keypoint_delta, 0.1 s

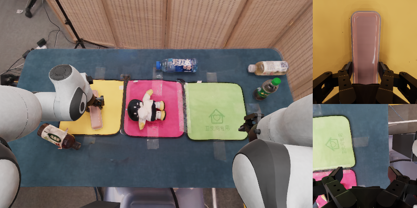R 252 537 79, -1 100 1, -11 1 -99, 85. L -296 819 297, 0 100 0, 97 0 24, 49. Camera 840, 0 93 36, 100 0 0

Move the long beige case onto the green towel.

L500477498461499489539500509
